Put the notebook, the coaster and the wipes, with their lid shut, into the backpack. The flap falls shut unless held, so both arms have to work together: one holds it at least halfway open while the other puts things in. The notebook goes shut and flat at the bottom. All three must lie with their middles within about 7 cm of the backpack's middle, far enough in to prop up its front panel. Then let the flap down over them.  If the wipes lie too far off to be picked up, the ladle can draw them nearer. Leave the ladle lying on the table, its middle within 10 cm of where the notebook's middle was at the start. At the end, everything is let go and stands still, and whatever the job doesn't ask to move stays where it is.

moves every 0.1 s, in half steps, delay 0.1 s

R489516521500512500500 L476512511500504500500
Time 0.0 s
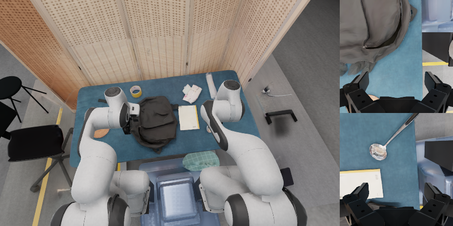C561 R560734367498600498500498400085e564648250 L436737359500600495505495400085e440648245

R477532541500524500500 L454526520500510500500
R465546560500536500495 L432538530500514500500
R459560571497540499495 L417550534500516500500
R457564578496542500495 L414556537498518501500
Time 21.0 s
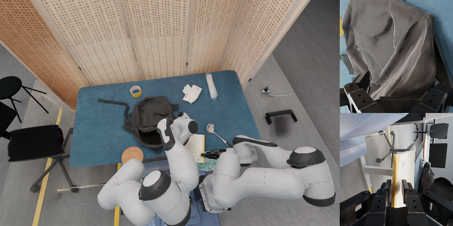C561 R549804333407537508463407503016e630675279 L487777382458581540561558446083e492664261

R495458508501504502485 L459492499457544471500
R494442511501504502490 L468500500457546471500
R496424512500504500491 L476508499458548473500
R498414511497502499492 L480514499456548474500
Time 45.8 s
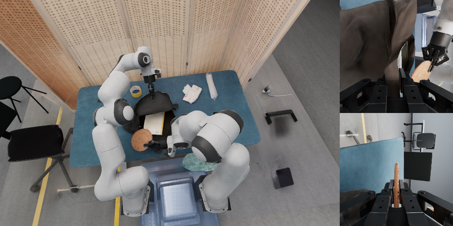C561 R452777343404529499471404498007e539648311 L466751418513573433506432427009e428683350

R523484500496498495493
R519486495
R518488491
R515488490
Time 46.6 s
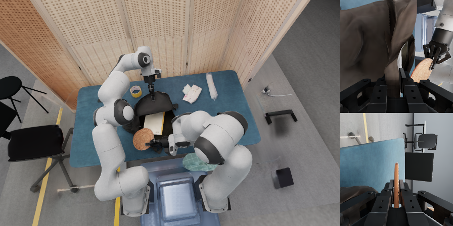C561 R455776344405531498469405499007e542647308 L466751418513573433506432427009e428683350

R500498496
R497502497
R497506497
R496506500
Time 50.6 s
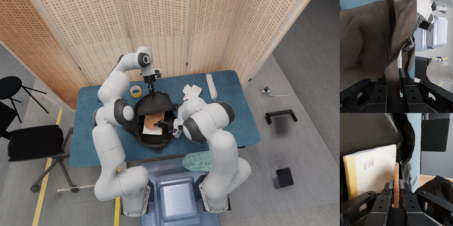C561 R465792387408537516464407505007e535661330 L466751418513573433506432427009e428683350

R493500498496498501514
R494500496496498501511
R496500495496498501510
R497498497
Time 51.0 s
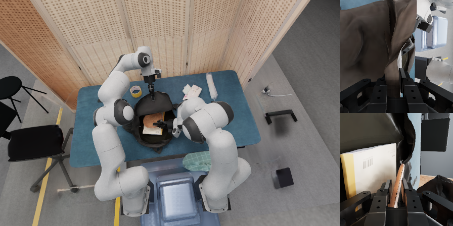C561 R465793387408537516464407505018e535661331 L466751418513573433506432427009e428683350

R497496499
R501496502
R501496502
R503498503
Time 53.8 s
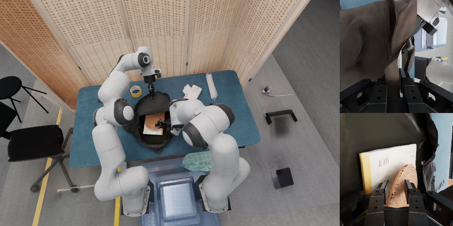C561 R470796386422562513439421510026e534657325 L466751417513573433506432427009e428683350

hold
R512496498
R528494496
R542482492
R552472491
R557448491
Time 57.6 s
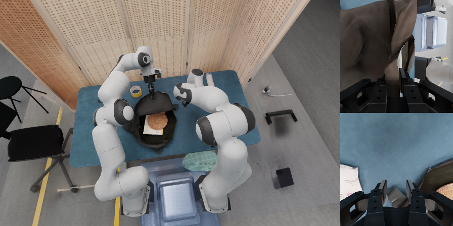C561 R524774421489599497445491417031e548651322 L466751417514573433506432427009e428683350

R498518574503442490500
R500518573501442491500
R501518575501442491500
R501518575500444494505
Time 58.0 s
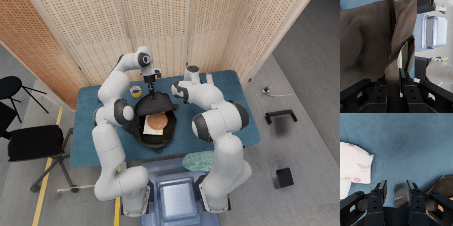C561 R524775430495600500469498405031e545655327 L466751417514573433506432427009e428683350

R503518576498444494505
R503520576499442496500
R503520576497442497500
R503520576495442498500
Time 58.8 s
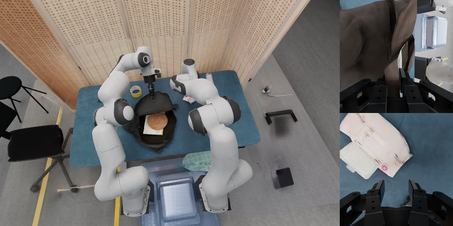C561 R525777448501600503524503403040e543665339 L466751417514573433506432427009e428683350

R502522578493440503500
R502522578493440503500
R502522578493442503500
R502520561494458502500
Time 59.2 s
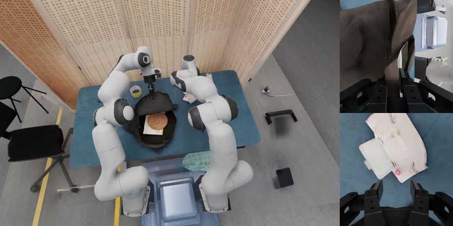C561 R525778457501600503550502413043e543671345 L466751417514573433506432427009e428683350

R501520558494460502505
R498520552493462503505
R498518550493462505500
R500516540493472505500
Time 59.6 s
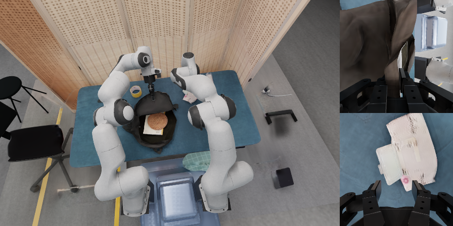C561 R525779464502600503566501425048e544677350 L466751417514573433506432427009e428683350

R501516536493476505500
R503514531493478505500
R501514532495476504500
R501514532495476504500
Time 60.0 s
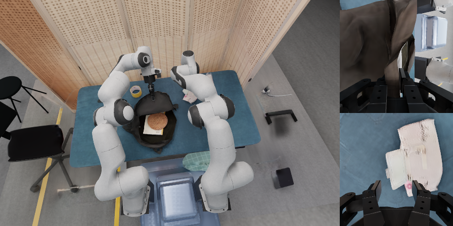C561 R525779468502600503573500432048e544682353 L466751417514573433506432427009e428683350

R503514531495478504500
R503514529493478505500
R503514525493484505500
R503514518493488505500
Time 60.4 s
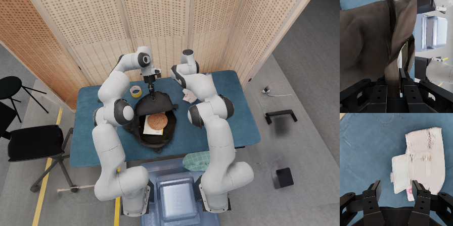C561 R525779470502600503579500438048e544685354 L466751417514573433506432427009e428683350

R503514514493492505500
R502512510494494507500
R503512507494494507500
R502510506494494507500
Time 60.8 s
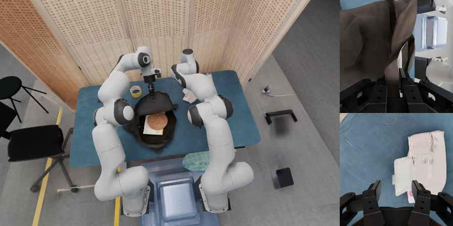C561 R525780472502600502581500441048e545687356 L466751417514573433506432427009e428683350

R503508507496496506500
R502502510
R497496510
R491494505
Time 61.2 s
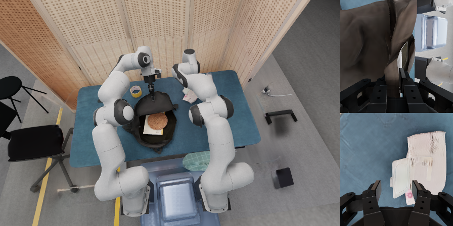C561 R527782472500600500582500442048e546689357 L466751417514573433506432427009e428683350

R490494502
R493496498
R497500497
R499502496
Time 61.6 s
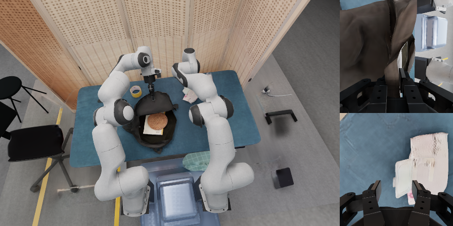C561 R526781473499600500582501443048e546690358 L466751418514573433506432427009e428683350

R500502496
R500502496
R501500497
R503500497
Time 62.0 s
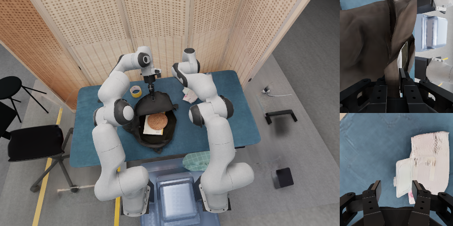C561 R525781473499600500582501442048e546690358 L466751418514573433506432427009e428683350

R503500497
R503500497
R501500497
hold
hold
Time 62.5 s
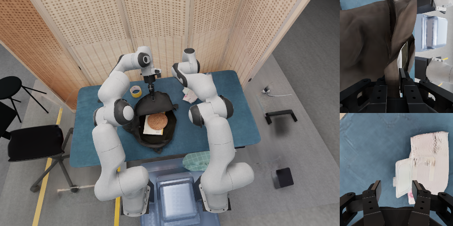C561 R526781473499600500582501442048e546690358 L466751418514573433506432427009e428683350

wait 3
R501528497
R502558495500498500500
R502572495
R503580501
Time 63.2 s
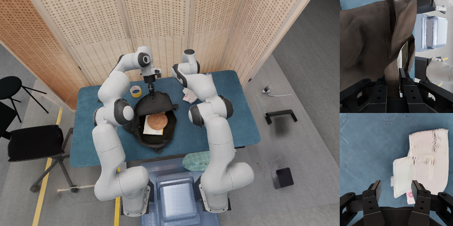C561 R526783472499600499582500442048e546690358 L466751418514573433506432427009e428683350

R500582506
R505546507506498498490
R509512507506498500490
R512482504506498500481
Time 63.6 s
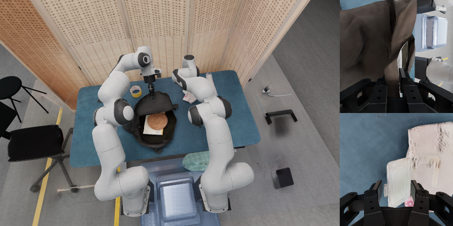C561 R527794469500600497582498443041e546693359 L466751418514573433506432427009e428683351

R515464501506498500487
R519464495504498500478
R521468488504500500487
R520476484503500501475
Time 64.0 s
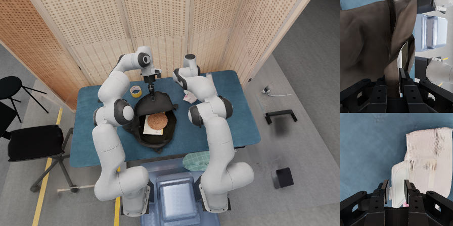C561 R529791470501600499582498443020e546691358 L466751418514573433506432427009e428683351

R521480481503500501484
R512488487503498503491
R505492492
R507494497505514502500
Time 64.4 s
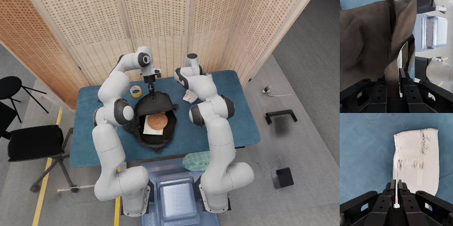C561 R532789468501600498582498443003e547687356 L466751418514573433506432427009e428683351

R515494501505532502500
R521494505505546502497
R523492504506554500497
R521492505506556500497
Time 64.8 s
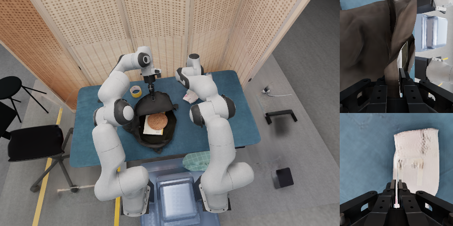C561 R535789467500600498574499433003e547686356 L466751418514573433506432427009e428683351

R519492504506558500497
R518492502504558500497
R518492502504558500497
R520494501504558500497
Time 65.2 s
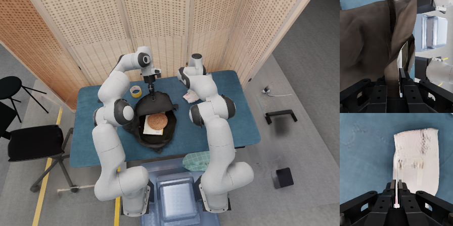C561 R539789468500600499553499415003e547686355 L466751418514573433506432427009e428683351

R520494501504560500497
R521494498504560499497
R521494498504560499497
R520494497504558499497
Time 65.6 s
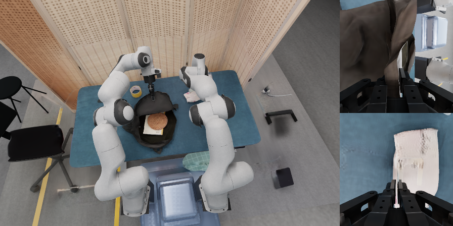C561 R543788468500600499526499404003e546685355 L466751418514573433506432427009e428683351

R520494497502558499497
R521494494503558501497
R521494494503558501497
R522496490502560499497
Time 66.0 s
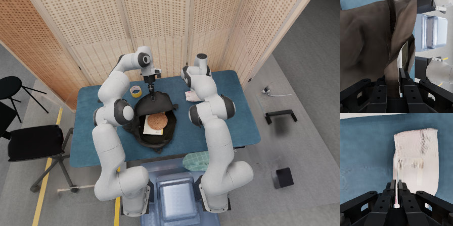C561 R547788467500600499499499400003e546685355 L466751418514573433506432427009e428683351

R521496488502560499497
R520494486502558499497
R518494487502558499497
R520494484504558499497
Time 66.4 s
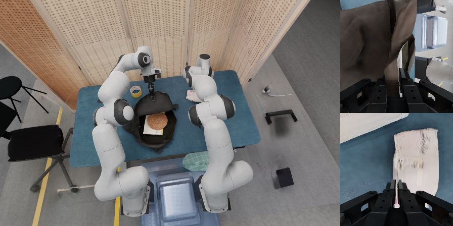C561 R551788466500600499474499404003e545684354 L466751418513573433506432427009e428683351

R520494484504558499497
R525496475504554499497
R530496467504550500497
R541496450504538500497
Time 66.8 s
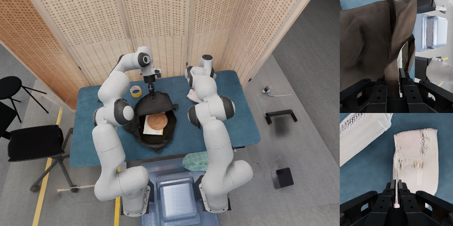C561 R556788463500600498446499416003e544682353 L466751418513573433506432427009e428683351

R549496432504526500497
R544494430504516500497
R541494422503510501497
R540492419503506501497
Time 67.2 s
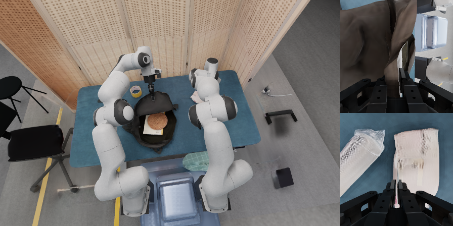C561 R563789457501600499436499423003e544677350 L466751418513573433506432427009e428683351

R541494416
R546494412
R547494409
R545494410
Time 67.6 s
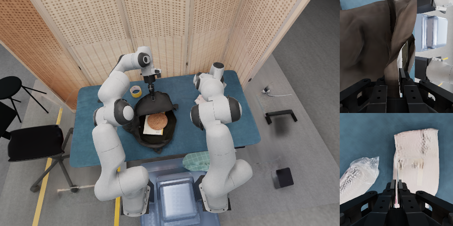C561 R572788445501600498433499426003e546669344 L466751418513573433506432427009e428683351

R545492410
R543492411
R544492413504496500497
R544492415504496500497
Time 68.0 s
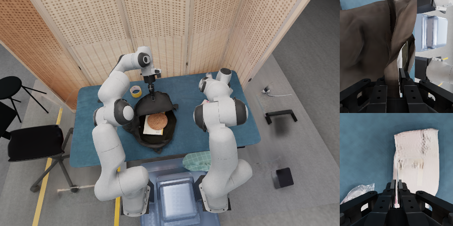C561 R581789433500600498433499426003e549663339 L466751418513573433506432427009e428683351

R544492415504496500497
R543490417504494499497
R544490419506494498497
R546490418506494498497
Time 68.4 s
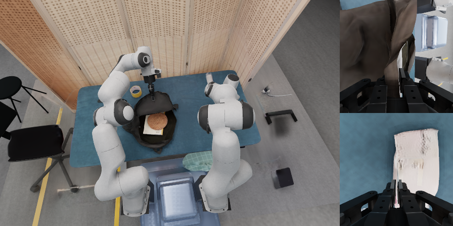C561 R589789422499600498432498427003e552658334 L466751418513573433506432427009e428683351

R546490418504494499497
R548490418503494497497
R548490419503494497497
R547488422505492496497
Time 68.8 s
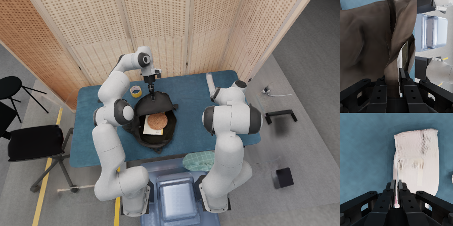C561 R598789408499600498432498427003e556653328 L466751418513573433506432427009e428683351

R548488424506492498497
R548488424506492498497
R549490426504494499497
R551490425504494499497
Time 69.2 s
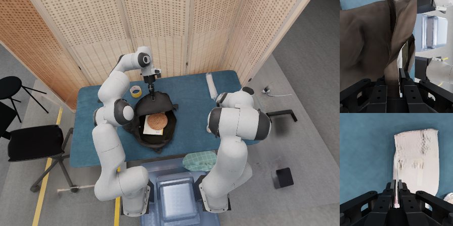C561 R607789396499600498432498427003e560650322 L466751418513573433506432427009e428683351

R551490427506494498497
R552488429506492498497
R552488429506492498497
R552488429506492498497
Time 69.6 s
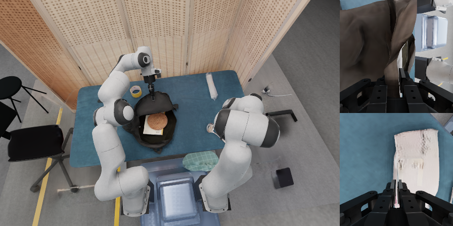C561 R615789383500600497432498427003e565647316 L466751418513573433506432427009e428683351

R553488432506494500497
R553488432508494499497
R555490432507494497497
R556490434507494497497
